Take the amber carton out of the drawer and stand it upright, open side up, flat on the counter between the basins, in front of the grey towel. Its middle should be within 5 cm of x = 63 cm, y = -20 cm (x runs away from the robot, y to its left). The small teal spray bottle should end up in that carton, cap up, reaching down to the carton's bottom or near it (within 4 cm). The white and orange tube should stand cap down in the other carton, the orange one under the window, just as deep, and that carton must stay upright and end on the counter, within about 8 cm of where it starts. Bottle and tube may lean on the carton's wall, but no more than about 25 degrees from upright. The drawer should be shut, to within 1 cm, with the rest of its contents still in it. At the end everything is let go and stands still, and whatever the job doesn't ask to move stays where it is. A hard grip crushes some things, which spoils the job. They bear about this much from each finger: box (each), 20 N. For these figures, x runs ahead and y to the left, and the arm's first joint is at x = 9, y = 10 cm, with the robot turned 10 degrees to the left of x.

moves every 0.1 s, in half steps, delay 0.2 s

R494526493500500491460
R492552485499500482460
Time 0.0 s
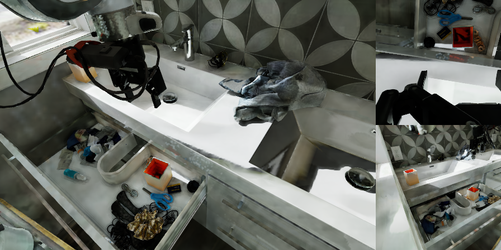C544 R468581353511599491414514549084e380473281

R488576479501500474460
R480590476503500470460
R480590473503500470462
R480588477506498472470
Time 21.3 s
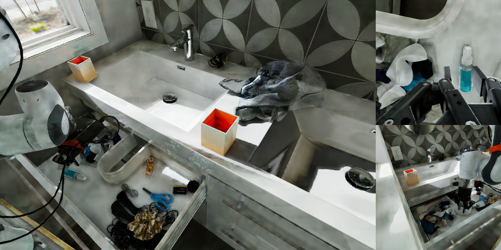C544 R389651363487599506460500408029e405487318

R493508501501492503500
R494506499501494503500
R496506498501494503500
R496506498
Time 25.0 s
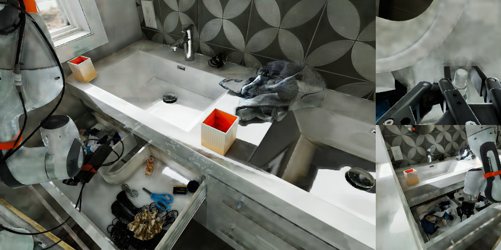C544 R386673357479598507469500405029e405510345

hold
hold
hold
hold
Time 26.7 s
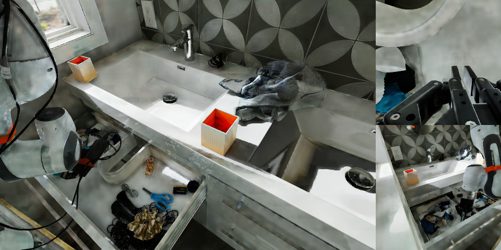C544 R386663360480598508470501405001e404499334

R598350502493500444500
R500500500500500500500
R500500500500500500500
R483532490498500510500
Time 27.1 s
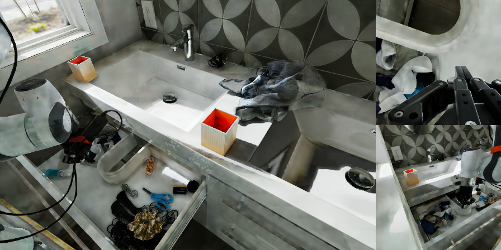C544 R399645363501600507472507404000e398485318

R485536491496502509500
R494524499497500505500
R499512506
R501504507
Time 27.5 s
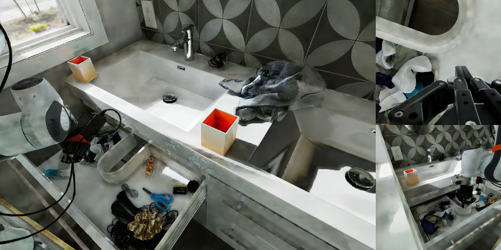C544 R397649361497600505472504404000e398484318

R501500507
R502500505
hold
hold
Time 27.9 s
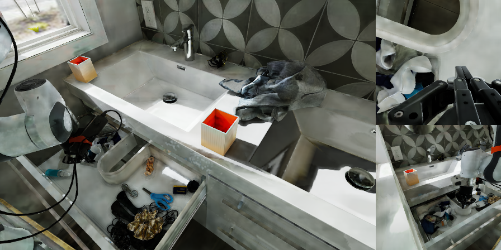C544 R397649362497600506473505404000e398485319

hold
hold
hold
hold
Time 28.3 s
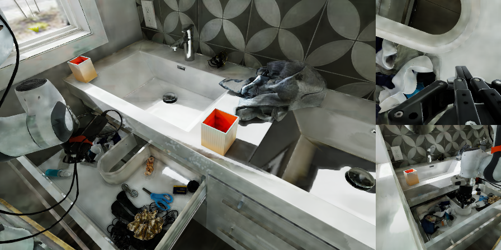C544 R397649362496600506472505404000e399485319

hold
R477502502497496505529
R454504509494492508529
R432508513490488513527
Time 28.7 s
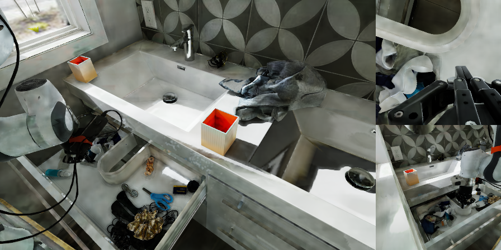C544 R395649363495600506473504404006e400485319

R423510515486486516519
R439510512488488512511
R443512509490486513500
R449514505488486512500
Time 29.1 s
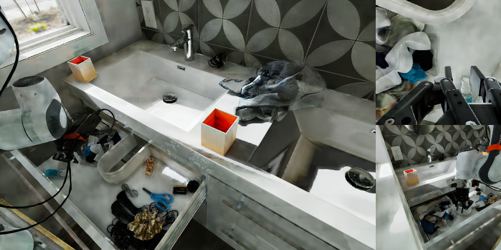C544 R384649366489599502477500403029e404487318

R450514503488488512500
R457512502489490510500
R464512501490490508500
R472510498490490507500
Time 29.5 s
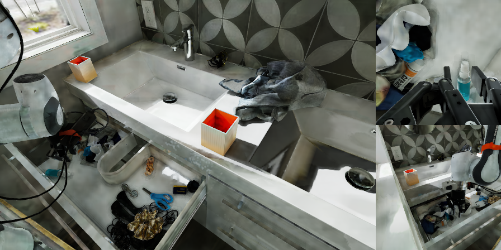C544 R377650368483599499481496402029e407489320

R478510496490492507500
R480508495493492506500
R483508494493492506500
R484508492491492505500
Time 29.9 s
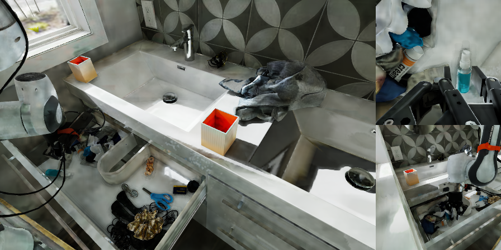C544 R372651369480598497484493401029e410491321

R484508492491492505500
R488506492492494503500
R493506490495494502500
R499506488493494501500
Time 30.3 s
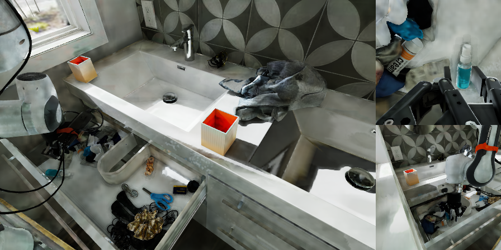C544 R369651370478597495486492401029e411492322

R501504487494496499500e507502499
R501504487494496499500
R503504488496496500500
R502504490
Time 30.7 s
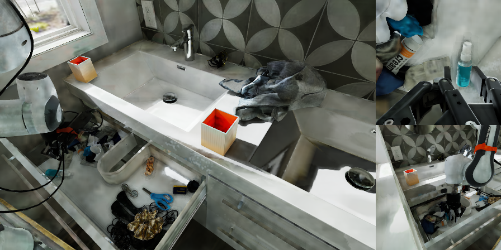C544 R369652370478597494486491401029e412493322

R502502492
R502502496
hold
hold
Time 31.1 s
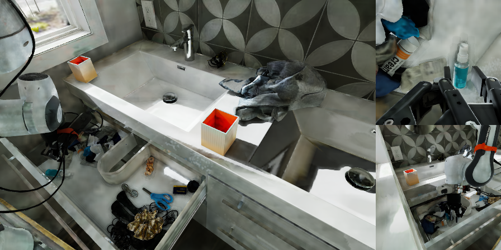C544 R369652368478597492487489401029e413493322

hold
R497518483496500500500
R494536466493500501500
R493556459491500500500
R487568461491502500500
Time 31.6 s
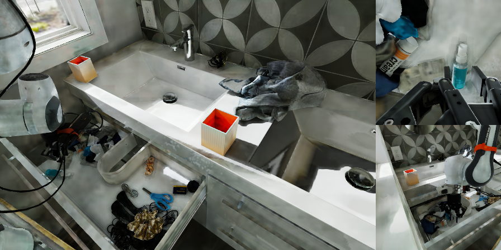C544 R370654366478597490489487401029e413495325

R486554478495504502500
R485550495
R489546506502506501500
R493544510504506500500
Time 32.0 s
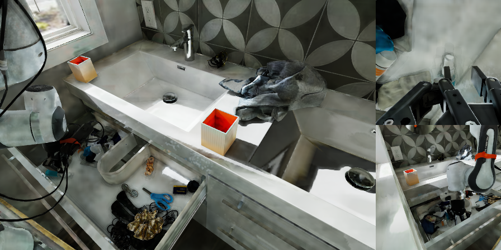C544 R369662360478596485491482402029e413499330

R491534509504506500500
R491530509504506500500
R491524509504506500500
R493522510504506500500
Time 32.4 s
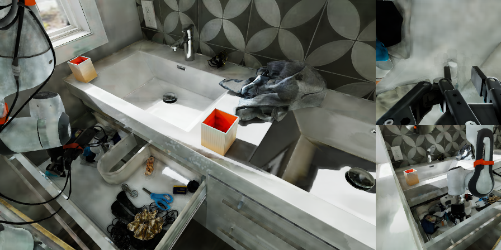C544 R368668360478596485490482402029e413504335

R493522510504506500500
R494522508504506500500
R494522508504506500500
R494518508504506502500
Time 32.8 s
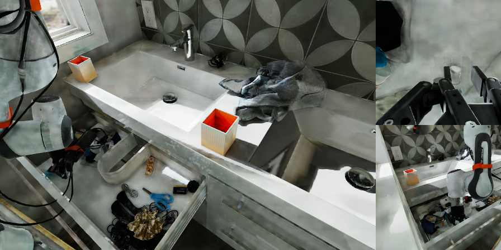C544 R368670361478596485490482402029e412506338

R494512508504506502500
R494506508504506500500
R496502509504506500500
R497500507504506500500
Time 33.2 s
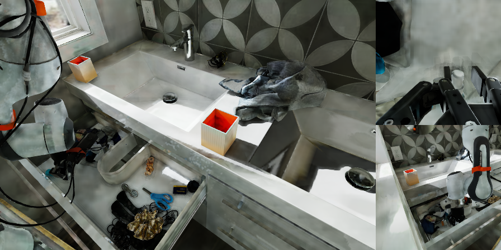C544 R368672361478596484490482402029e412508340

R494500508504506500500
R496500505
R497500503
hold
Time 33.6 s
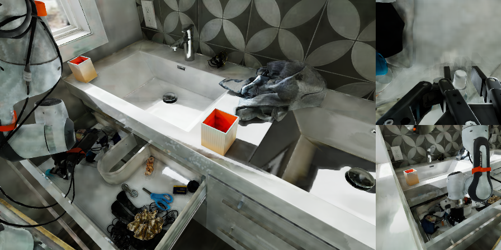C544 R368673362477596486488483402029e411509341

hold
hold
hold
hold
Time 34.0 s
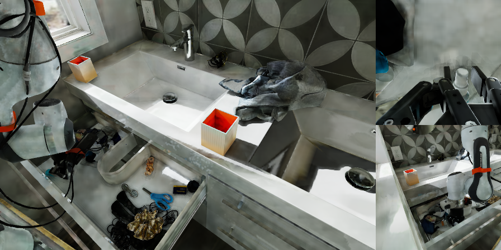C544 R368673362477597487488484402029e410509341

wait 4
R499498497500498500470
R499496497500498500470
R501496498500500500473
R501496498500500500482
R500468500500500500484
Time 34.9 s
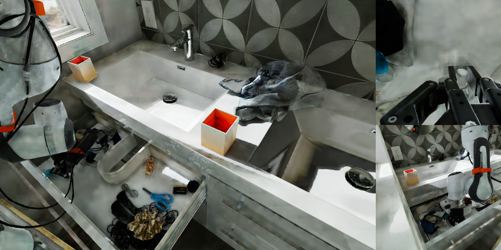C544 R368673362477597487488484402015e411508341

R498440499500500500485
R511408501500500496485
R531384499499498488490
R576384498496496470490
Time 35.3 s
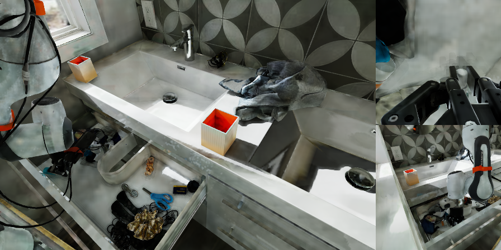C544 R365666364475596489487485402015e411503335

R610390496497494454490
R632400495496494443490
R638404498497494439490
R638404502498498437490
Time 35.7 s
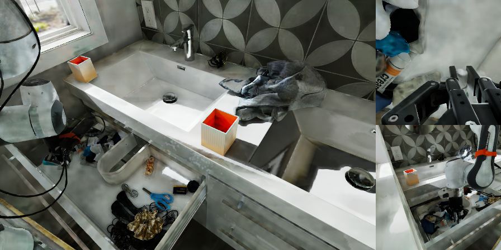C544 R377654365489599488487487402015e408492324

R636404506499498436490
R638402507499498436490
R640398507498498437490
R639392505499500440490
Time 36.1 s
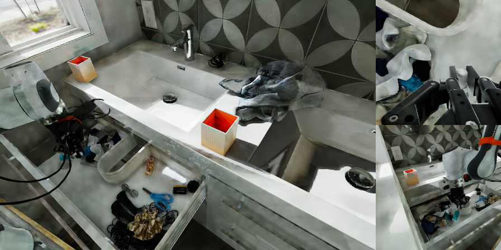C544 R396643366517598488486490402015e395482314

R639388505498502442490
R633382502498504448490
R628378500497504450490
R623374495496504456490
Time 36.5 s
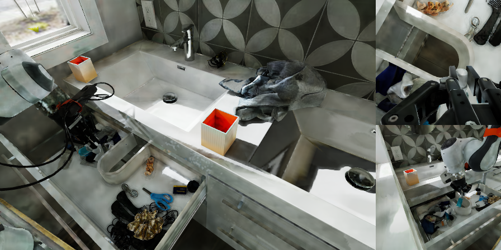C544 R416629366543589487483493402015e385477305

R620370489494504460490
R618368484493506464490
R618366480490504465490
R618366480489504466490
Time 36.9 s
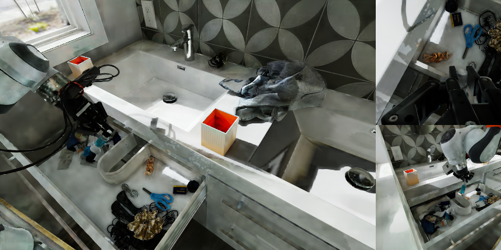C544 R433613365559579484479496402015e378475297

R617368477489504466490
R614368478490506469490
R612370477490506469490
R612370477490506469490
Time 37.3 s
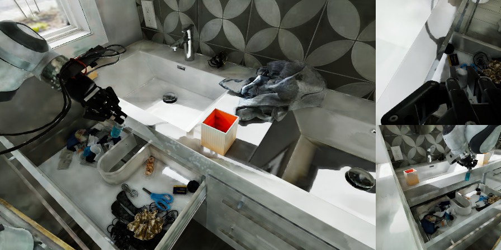C544 R450596361571567480476497403015e372474290

R611370479487506470490
R612372477487508470490
R614376478489508471490
R607396479490506473490
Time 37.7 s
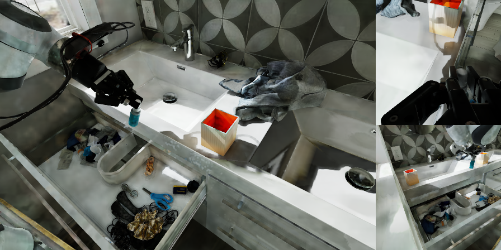C544 R467578358580554476473498404015e369474287

R600416480490504478490
R593432481490504480490e532498508
R568452487492504485490e532498508
R569466488493504486490
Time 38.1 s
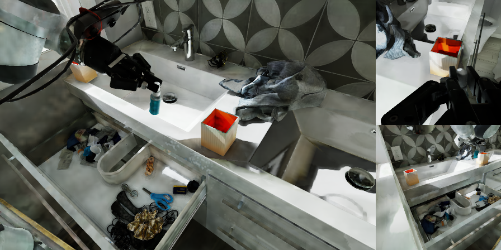C544 R482565354587542474472498404015e369474287

R575476491495504487490
R589478488495504482490
R574484492497504488490
R580494489498504486490
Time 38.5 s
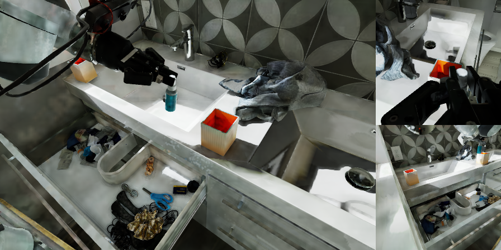C544 R492560351590535473472498404015e373474288

R581498491500502487490
R582500490500502487490
R578502490499502488490
R559502496500502491490
